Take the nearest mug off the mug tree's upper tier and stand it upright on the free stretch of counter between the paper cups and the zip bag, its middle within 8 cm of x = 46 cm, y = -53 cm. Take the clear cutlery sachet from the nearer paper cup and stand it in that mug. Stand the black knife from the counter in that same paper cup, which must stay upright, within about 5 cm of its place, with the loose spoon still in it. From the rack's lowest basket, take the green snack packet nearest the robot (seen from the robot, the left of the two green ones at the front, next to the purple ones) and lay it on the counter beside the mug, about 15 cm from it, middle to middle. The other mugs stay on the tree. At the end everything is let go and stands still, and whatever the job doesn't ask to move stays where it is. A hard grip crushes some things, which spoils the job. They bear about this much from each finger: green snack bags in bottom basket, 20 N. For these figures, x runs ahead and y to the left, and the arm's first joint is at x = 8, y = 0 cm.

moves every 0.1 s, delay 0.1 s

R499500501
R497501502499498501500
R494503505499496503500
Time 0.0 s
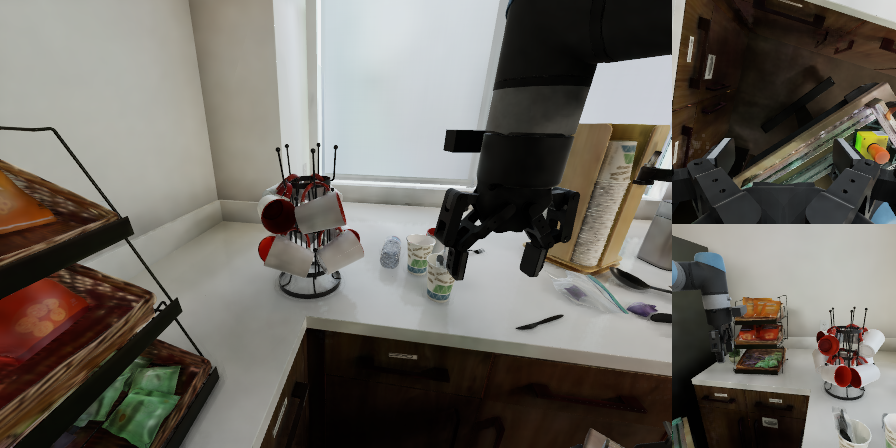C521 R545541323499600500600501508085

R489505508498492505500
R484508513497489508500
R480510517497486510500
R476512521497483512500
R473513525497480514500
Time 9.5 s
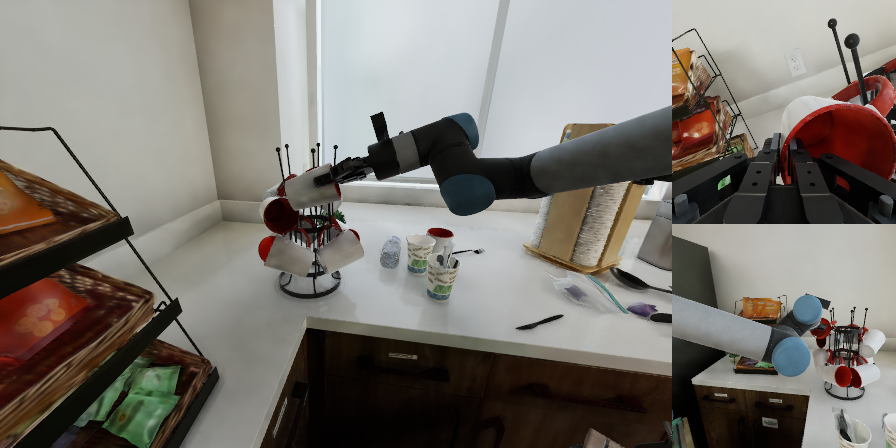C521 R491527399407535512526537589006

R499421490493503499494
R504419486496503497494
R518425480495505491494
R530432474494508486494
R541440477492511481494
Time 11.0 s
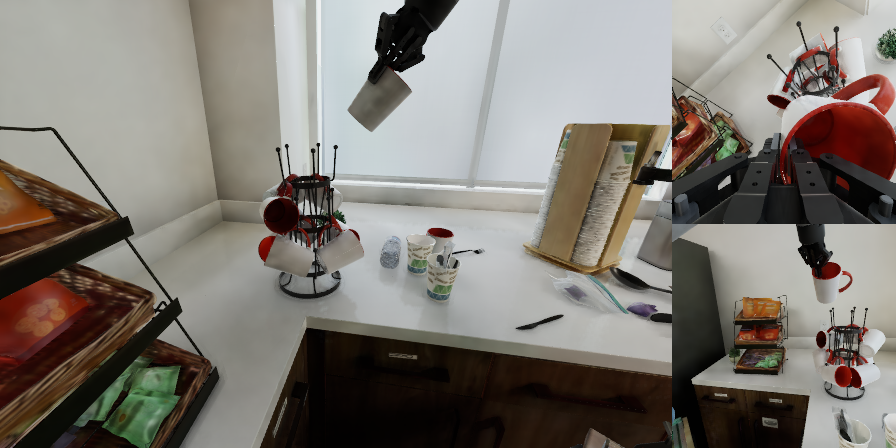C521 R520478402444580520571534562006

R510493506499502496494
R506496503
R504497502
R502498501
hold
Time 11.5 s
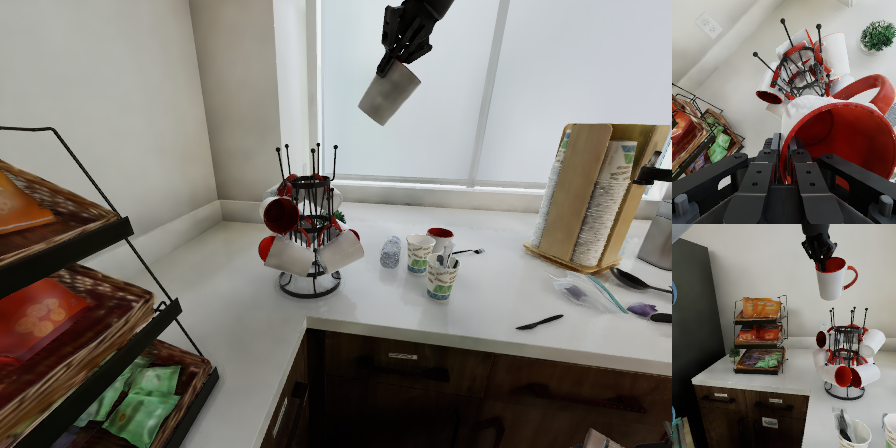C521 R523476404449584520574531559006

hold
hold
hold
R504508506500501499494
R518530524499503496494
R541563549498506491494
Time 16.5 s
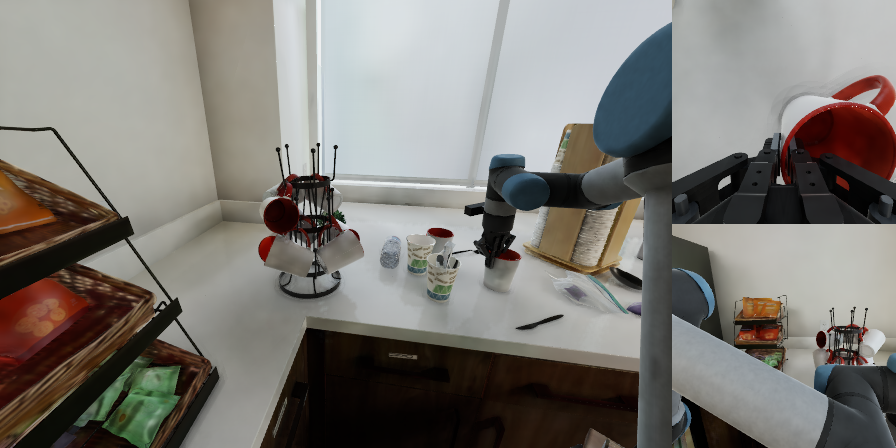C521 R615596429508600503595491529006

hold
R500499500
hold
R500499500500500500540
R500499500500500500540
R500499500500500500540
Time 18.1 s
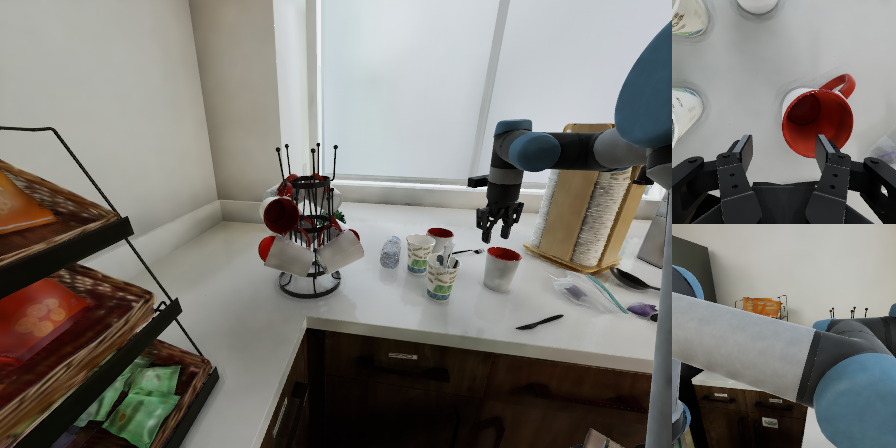C521 R611571427508600503596492528055

R445442468510503503500
R440445464511503504500
R436447461511503504500
R450460470508503503500
R450461469508503503500
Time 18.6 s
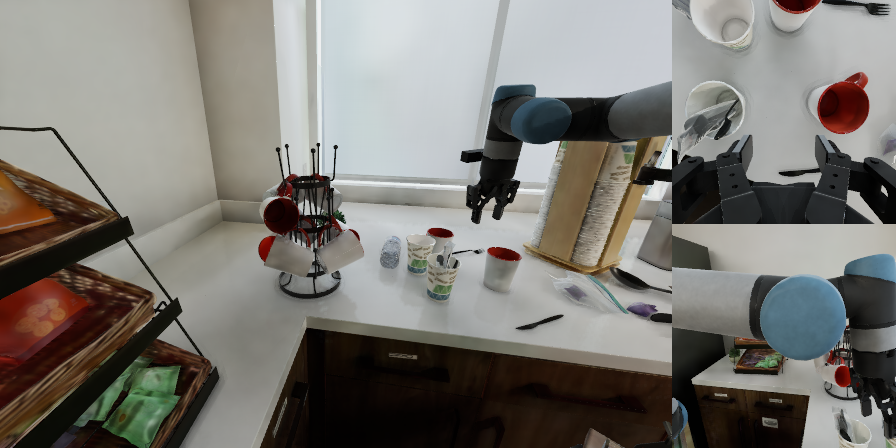C521 R597556419505599512597492525055

R449461469509503503500
R444457465510503504500
R439454463510503504500
R452463470508502503500
R466474479506502503500
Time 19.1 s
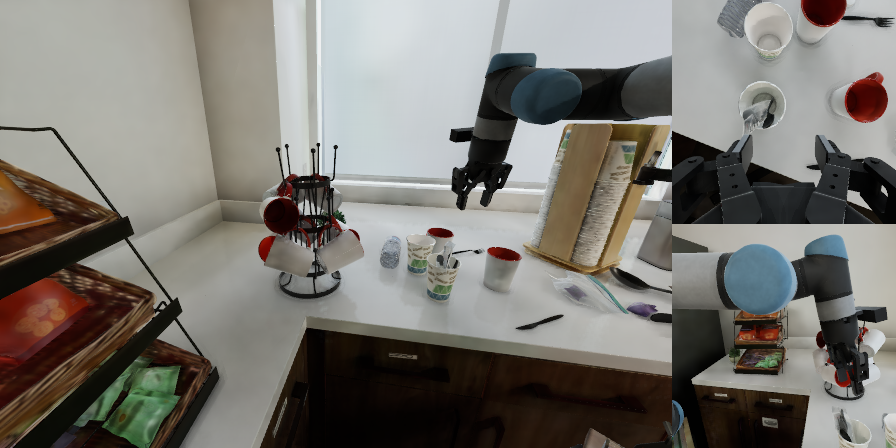C521 R581544410503598521597493521055

R479485487504501502500
R489492492
R493496496
R496498497
R497499498
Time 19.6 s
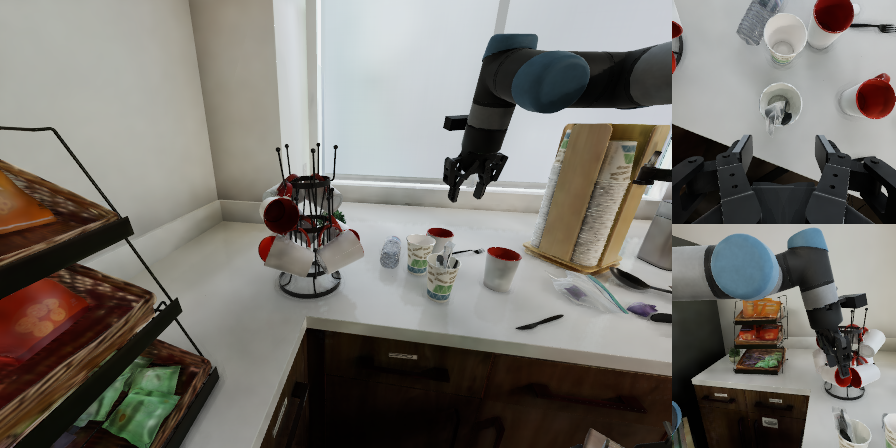C521 R575539406501597525598494520055

R498499499
hold
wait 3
R501510504
R499533511499503500500
R497566519499505500500
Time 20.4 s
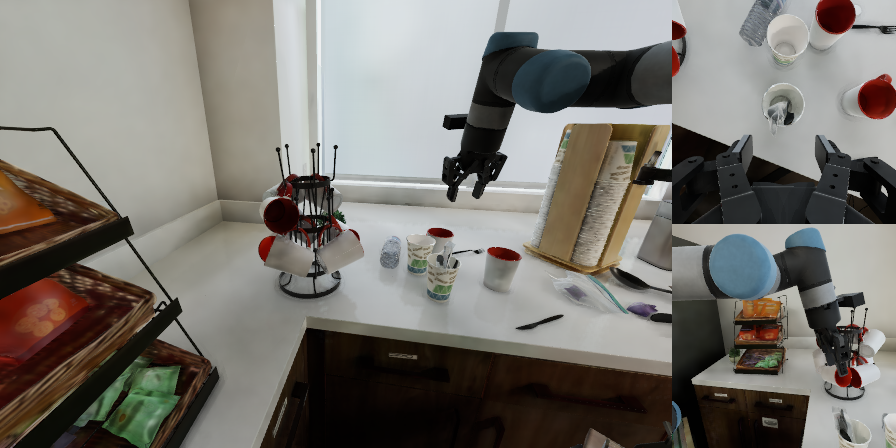C521 R574539406501597525598494520055

R494597523499508500500
R493618521499510499500
R493620515500510499500
R494602508500508499500
R496572503500506500500
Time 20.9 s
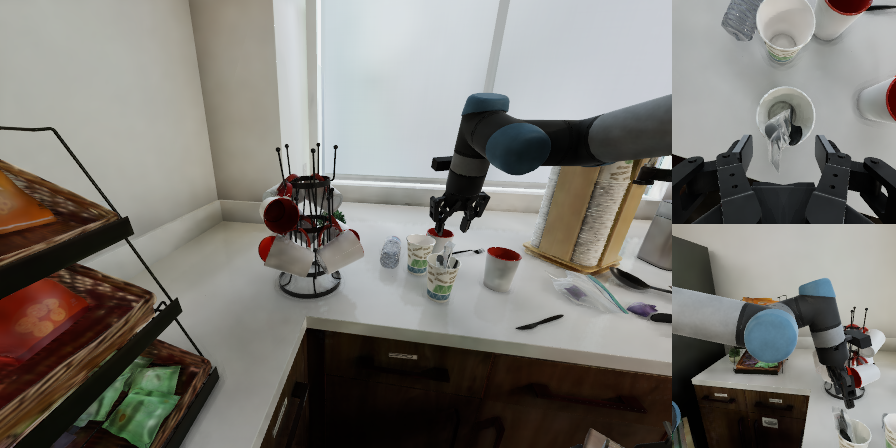C521 R573565412503597525599494512055

R498545500500504500500
R499525500
R500513500
R500507500
R500505500
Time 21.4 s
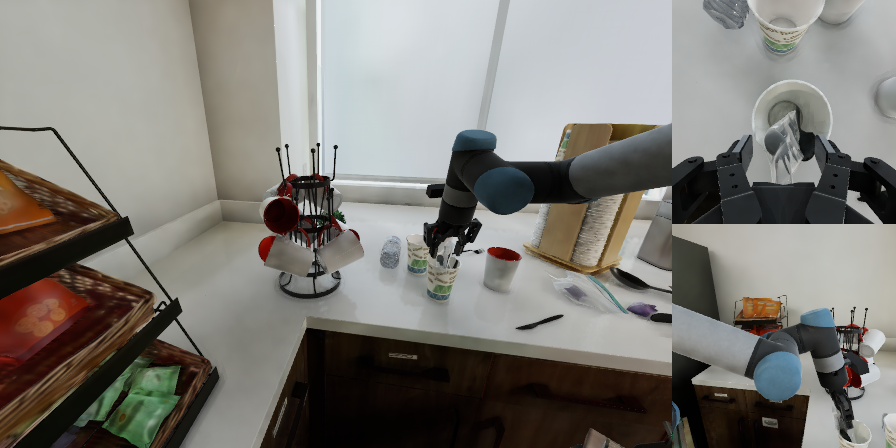C521 R572579413504597525600494508055

R500503500
R500502500
hold
hold
hold
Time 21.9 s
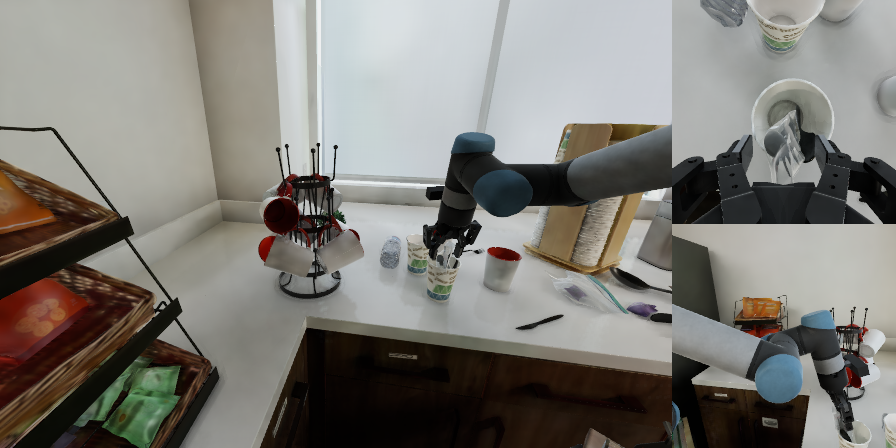C521 R572580413504597525600494507055

hold
R500499500500499500460
R500499500500499500460
R500499500500500500460
hold
R500498500500500500460
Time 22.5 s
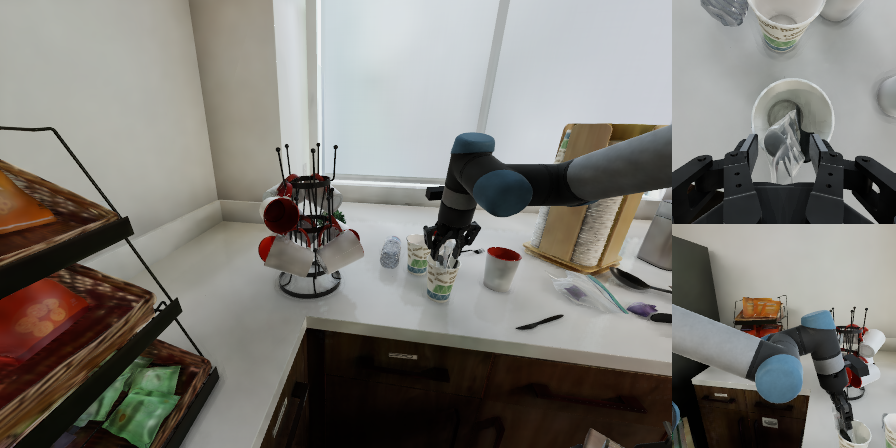C521 R572580413504597525599494508039

R500498500500500500468
R500487499500500500469
R500477499500500500469
R500457498
R500441498
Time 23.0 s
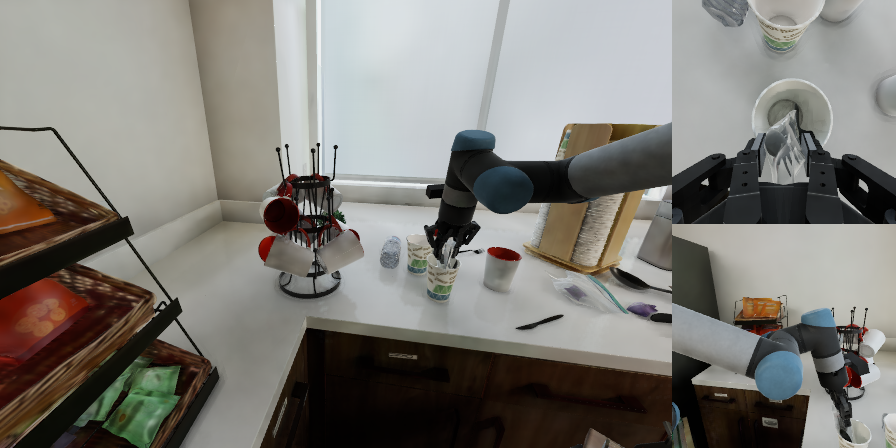C521 R572577412504597524599494508032

R499427497
R499418496
R499412496
R499409495
R499430496
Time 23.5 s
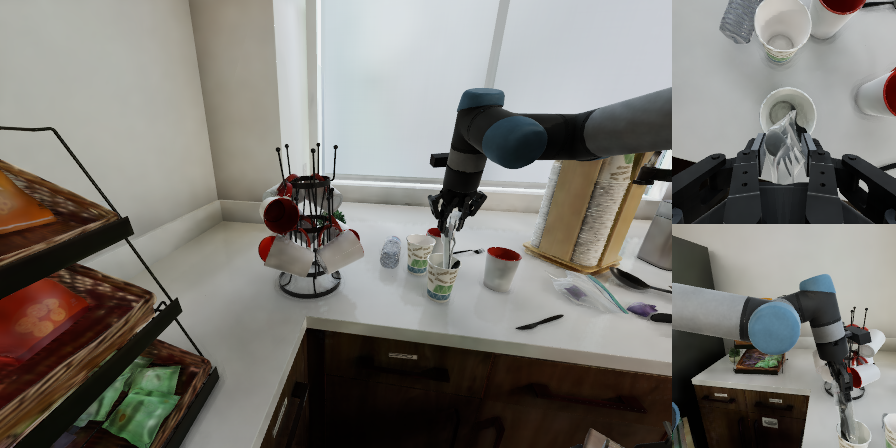C521 R572557412504597524599494508032

R499451497
R499472498
R500485498
R500492499
R500496499
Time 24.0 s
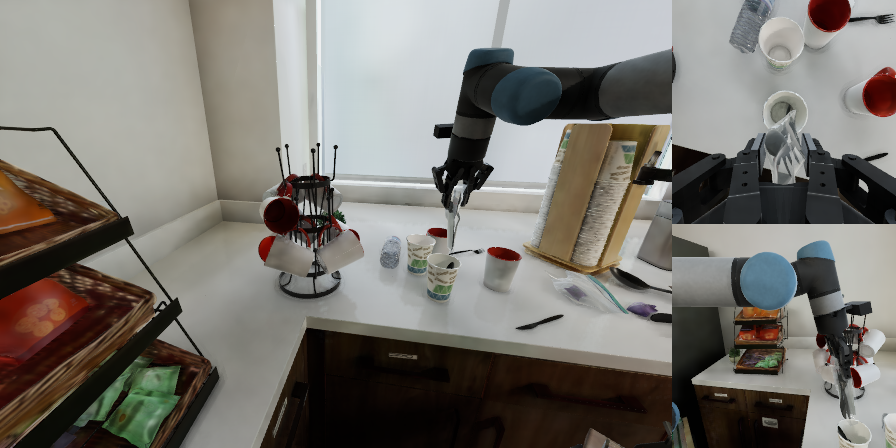C521 R572543411504597524599494508032

R500498500
hold
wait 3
R512502509498500499490
R543505530494501496490
R585510553489502494490
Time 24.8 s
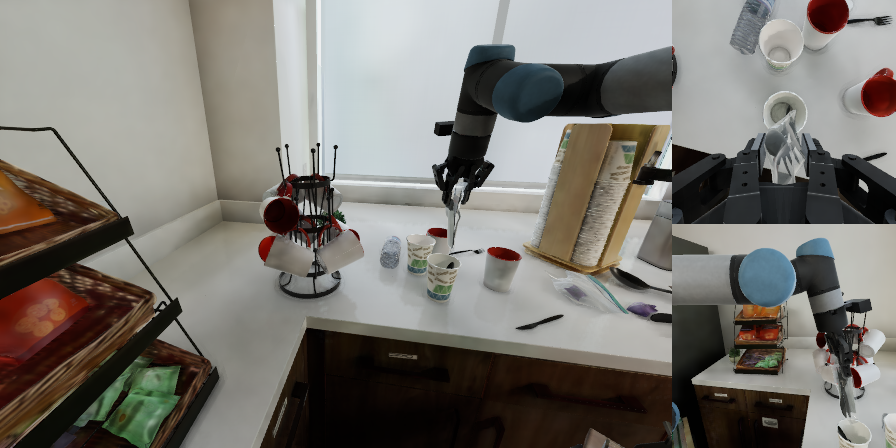C521 R572542411504597524599493508032

R626518569484503492490
R611517558486503494490
R620520554485503494490
R602519540487502496490
R576516528490502497490
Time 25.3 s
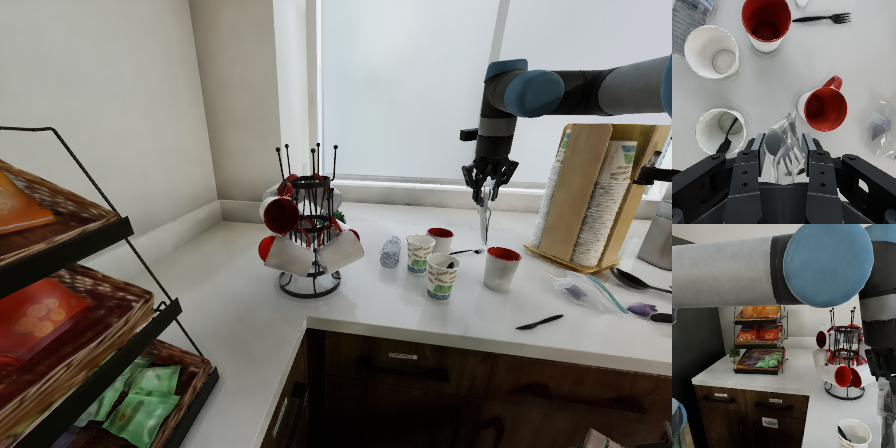C521 R601545428511599512599488506032

R551512517493501499490
R529509509496501499490
R515506504
R508505502
R505504501
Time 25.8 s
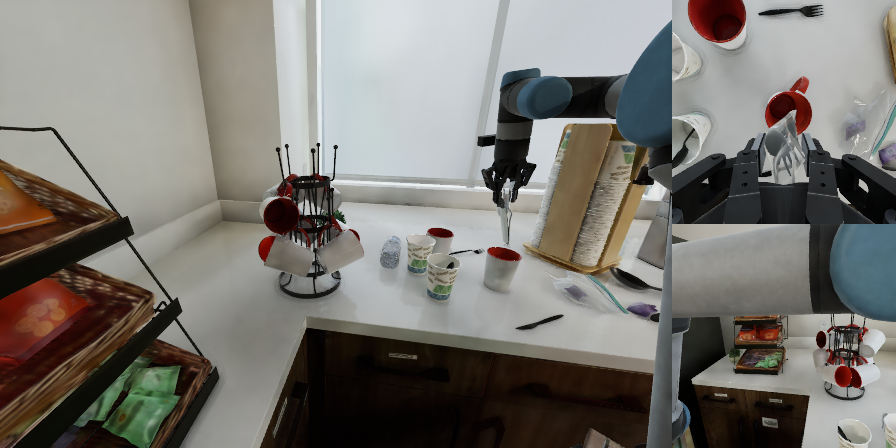C521 R617548433513599505599486506032

R503504500
R502503500
hold
hold
hold
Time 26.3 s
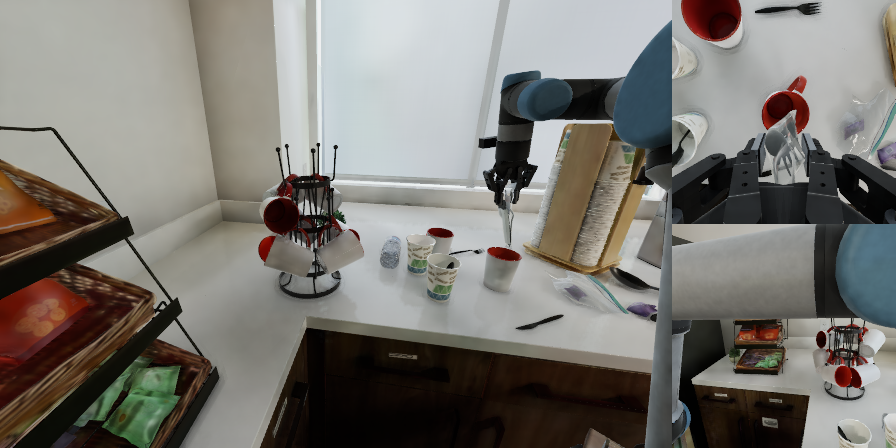C521 R618549433513599504599486506032

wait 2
R500509501
R503531503
R505560503
R508585502
R508596498
R507586496
R505562495
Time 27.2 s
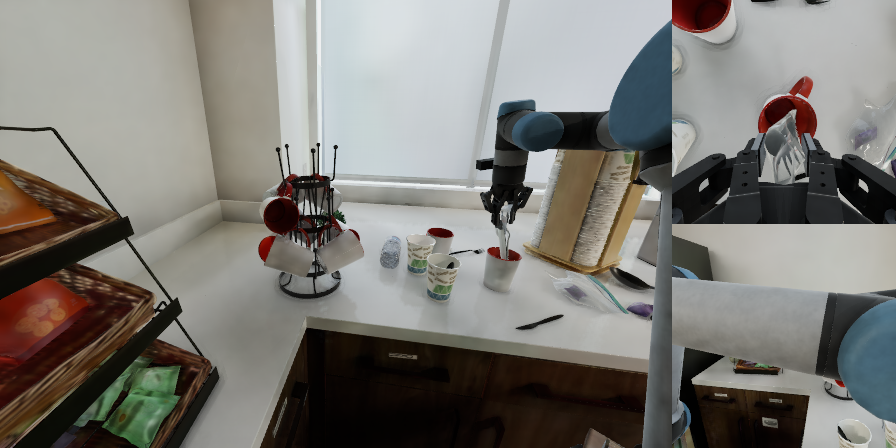C521 R619567433514599504599486506032

R503538496
R502520498
R501510499
R500505500
R500503500
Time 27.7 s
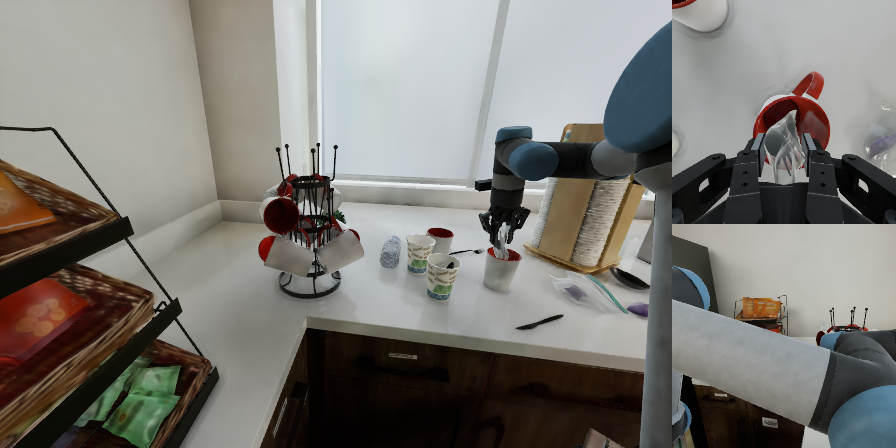C521 R620579432514599504599486506032

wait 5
R500501500
R500502500
R500503500
R500504500
R500504500
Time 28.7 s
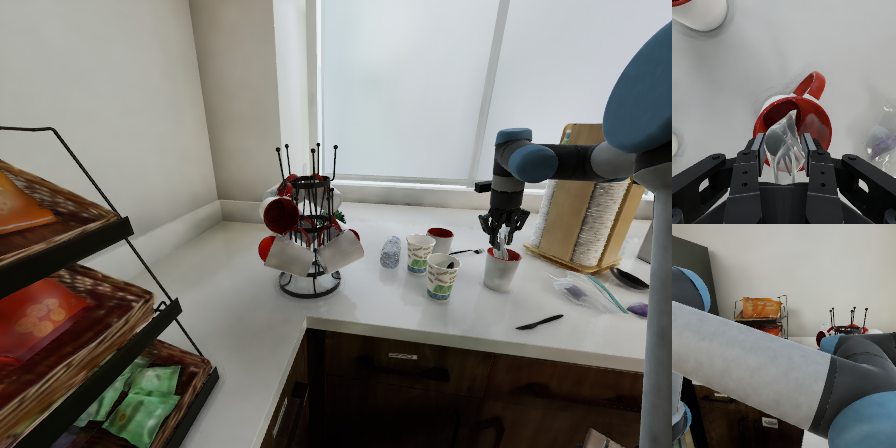C521 R620580432513599505599486506032

R500503500
R500503500
R500503500
R500504500
R500504500
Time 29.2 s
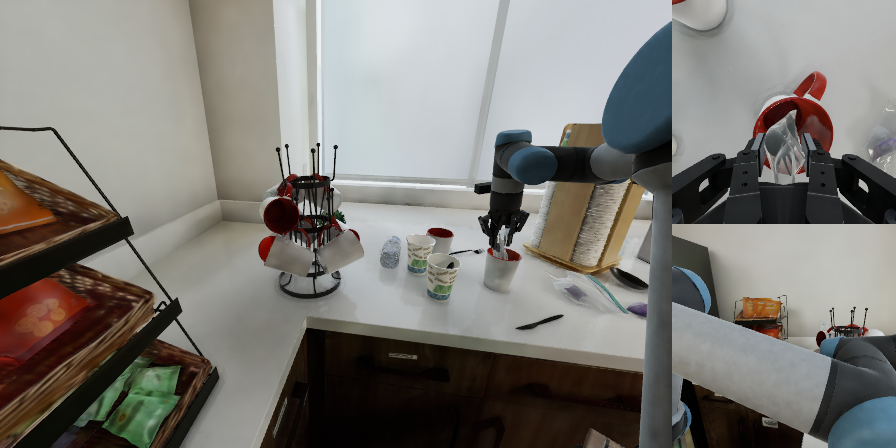C521 R620581432513599505599486506032

R500504500
R500504500
R500500500
hold
R500499500
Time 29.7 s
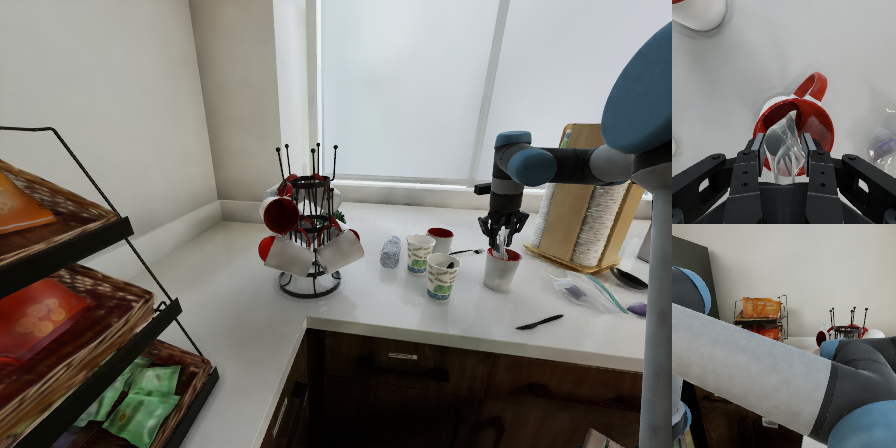C521 R620581433513599505599486506032

R500498500
hold
R500498500500500500524
R500498500500500500524
R500498500500500500524
R500498500500500500524
R497480499500500500522
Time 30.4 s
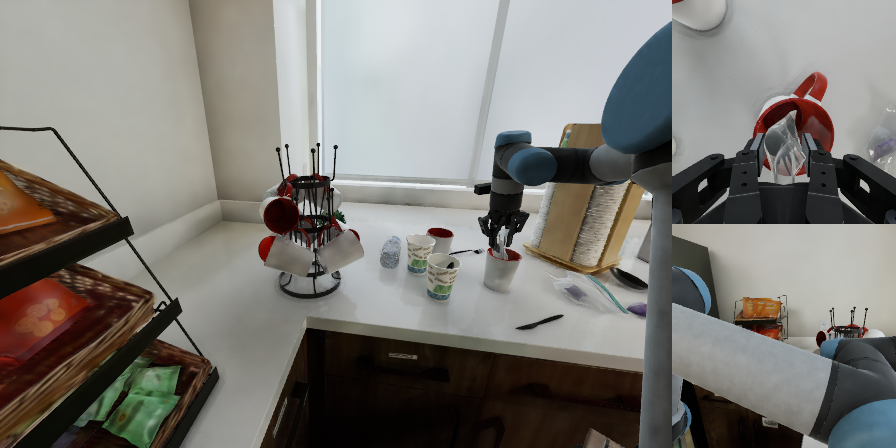C521 R620581432513599505599486506048

R495462498500500500508
R492445496
R490433494501501500500
R490431481503505499500
R490432469504509499500
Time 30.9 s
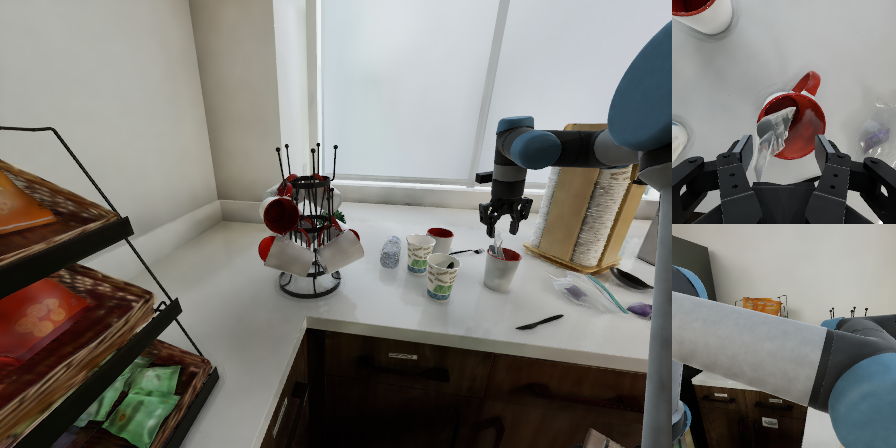C521 R619571432513599504599487506055

R492448471504508499500
R494464477503506499500
R496479486502504499500
R497489492
R498494496
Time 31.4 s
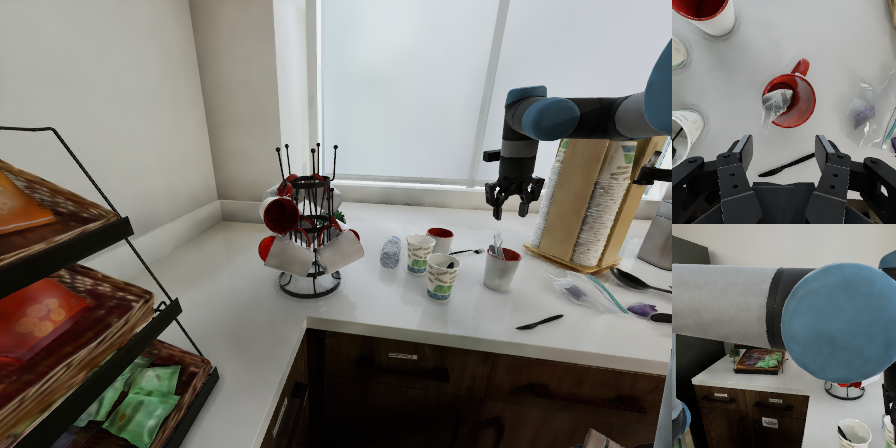C521 R617557425514599506599486498055

R498497497
R498498498
R498499499
hold
hold
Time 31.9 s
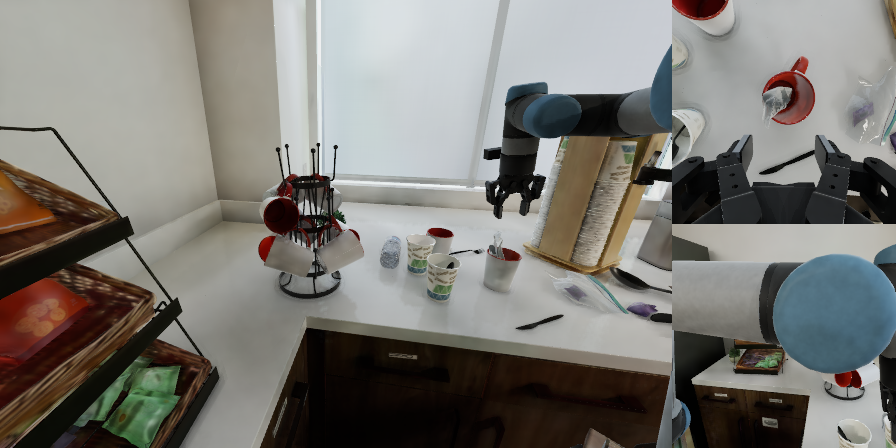C521 R617556424515599506599485497055

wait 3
R501502500
R501505498501503500500
R500511495502507499500
R500517491503513498500
R499523486504518496500
R499528482506523495500
R498533477507528495500
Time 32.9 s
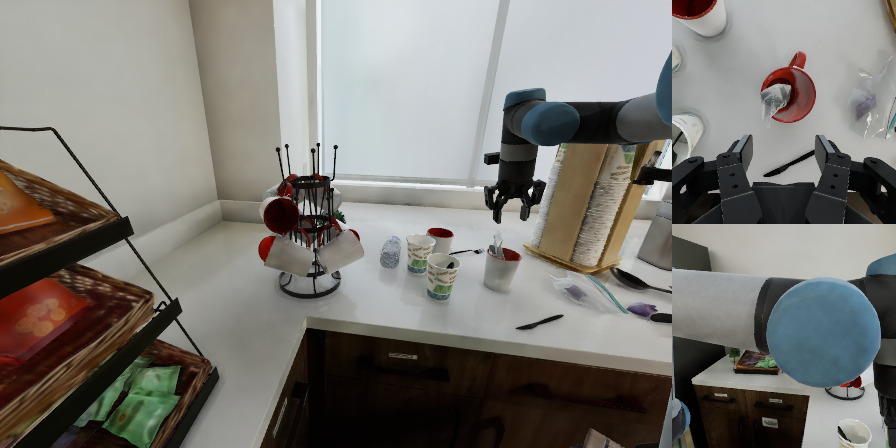C521 R617559422517598507598484488055

R498537472509532494500
R497541467511535494500
R497543463512537494500
R497545459514538494500
R497545455515539494500
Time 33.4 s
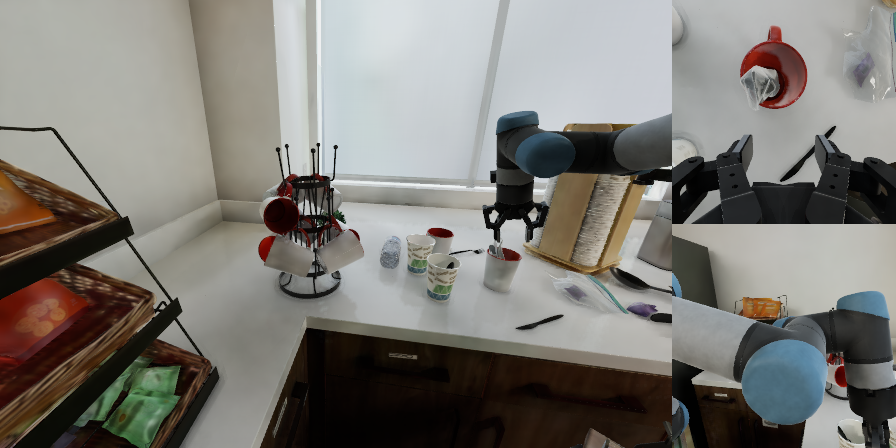C521 R616571414526596509587481456055

R497544453516539494500
R497542451517539494500
R497539450517537495500
R498536451517535495500
R498532453516532496500
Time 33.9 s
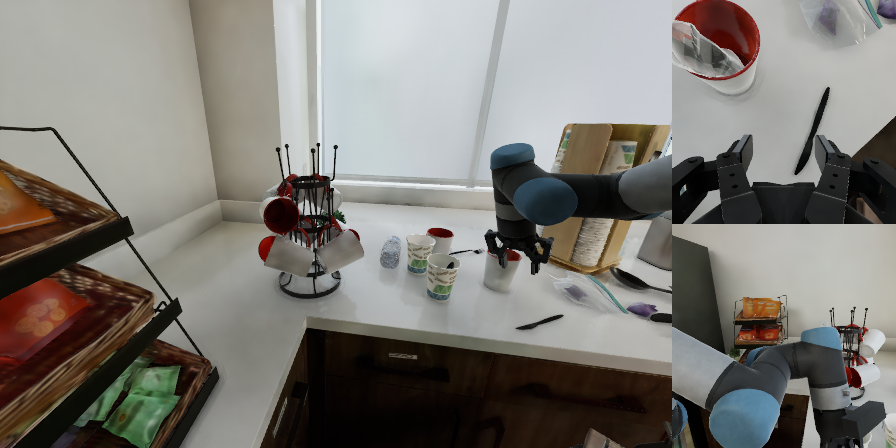C521 R614585398537592512558487420055

R499528456515529496500
R499524461514525497500
R500519468511520498500
R500513477509514498500
R500508485506509499500
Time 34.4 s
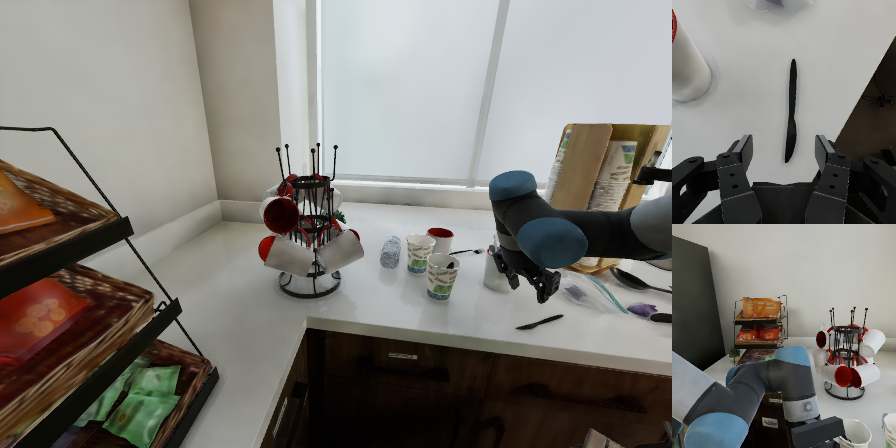C521 R614592387543589513536497407055

R500504492503505499500
R500502496502503500500
R500501498
hold
hold
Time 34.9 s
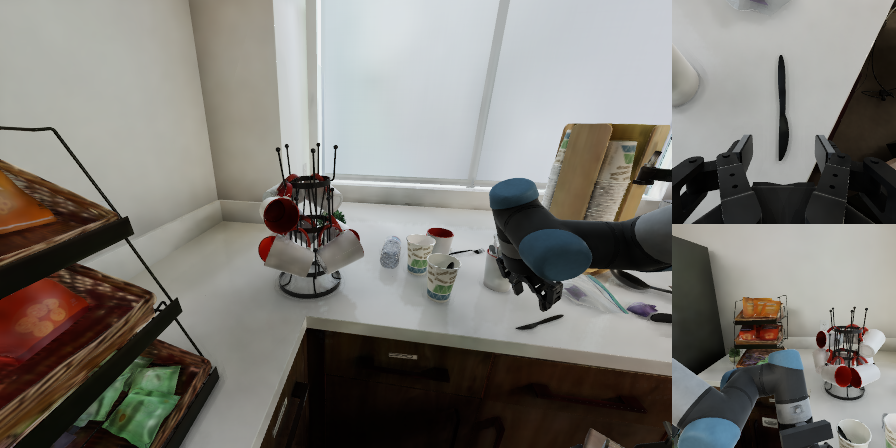C521 R614594384545588514530500405055

hold
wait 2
R505511503
R515535508500499500500
R526558511499498500500
R529564510
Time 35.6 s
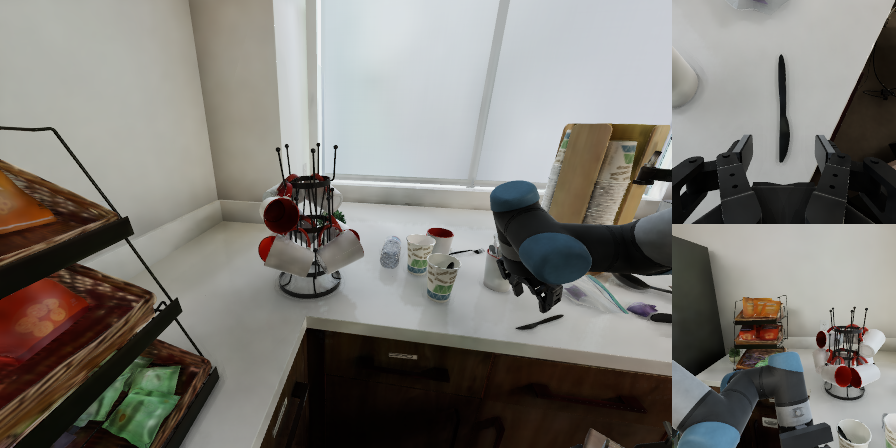C521 R615597385545588515530501405055

R523552507
R516536503
R509521501
R505512500
R503507499
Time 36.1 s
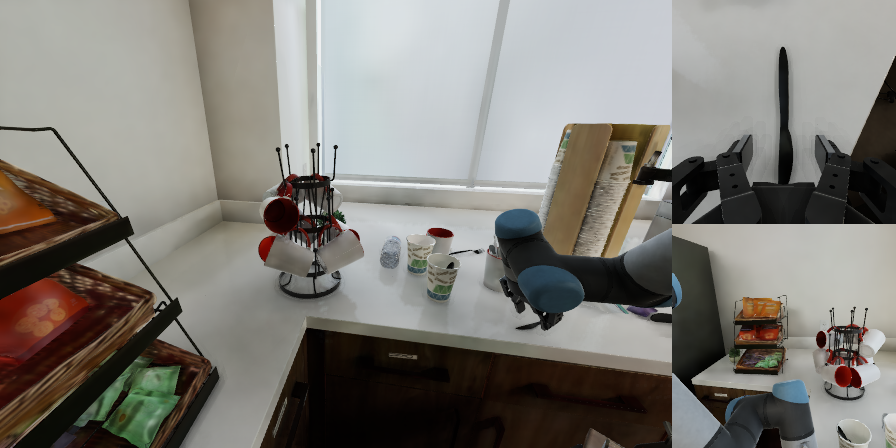C521 R621610387544588515531500405055

R502504499
R501503499
hold
hold
hold
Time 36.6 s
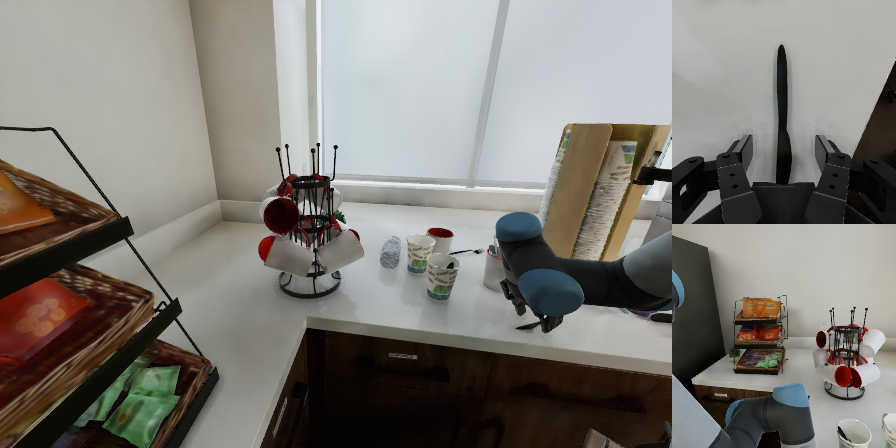C521 R622611387544588515532500405055

hold
hold
R500500500501500500475
R500501500501500500475
R500502500501500500475
R500503500
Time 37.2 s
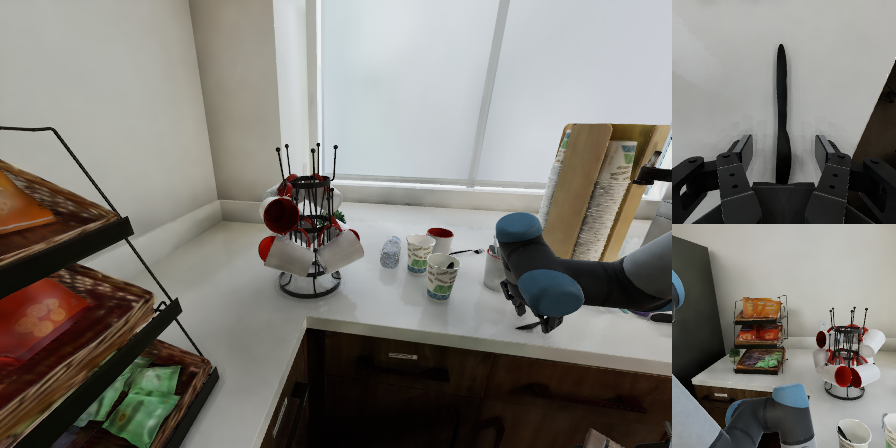C521 R622611387544588515532500405051

R500504500500500500484
R500504500
R500504501
R500504501
R500504501
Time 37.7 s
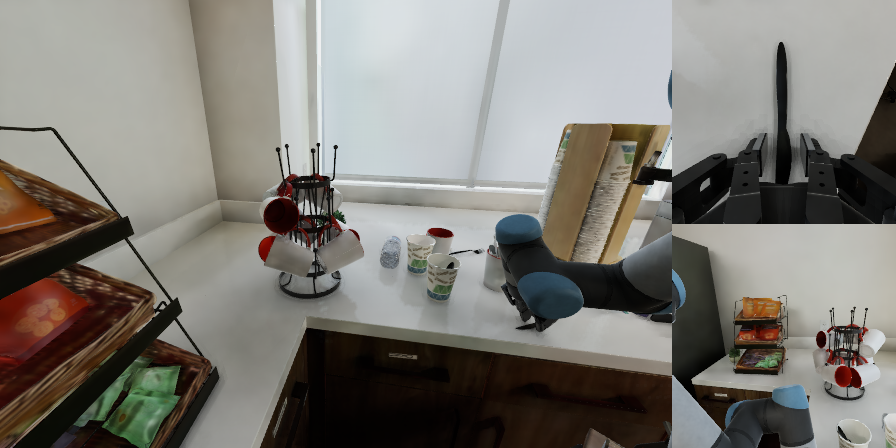C521 R622612387544588515532500405030

R500500500
hold
R500499499
R500498499
hold
R500499499500500500470
R500500500500500500470
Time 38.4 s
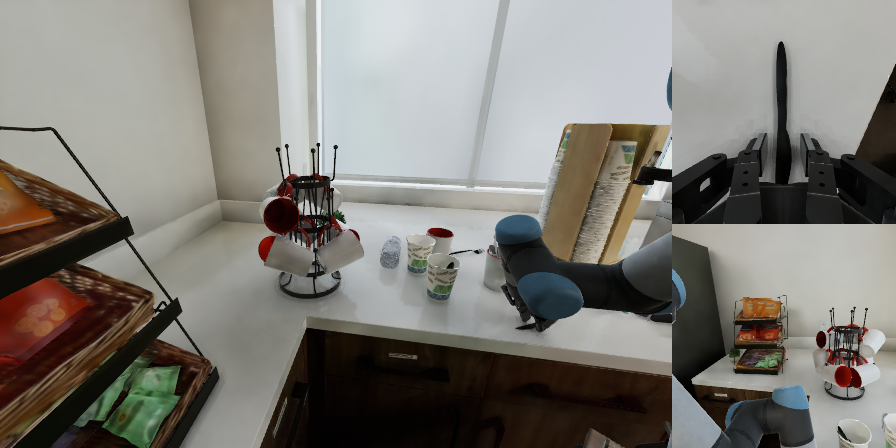C521 R622613387544588515532500405030

R500500500500500500470
hold
R500501500500500500479
R500501500500500500488
R500501500500500500488
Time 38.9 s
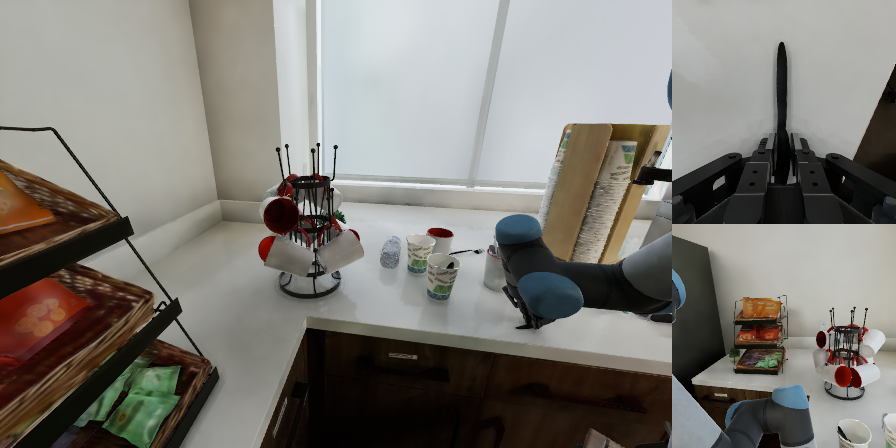C521 R622612387544588515532500405013

R500501500500500500488
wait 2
R500491500
R500482500
R495469502500502504490
R490457506501504508490
R482453511502508514490
R474451516503511520490
R469452519504513524490
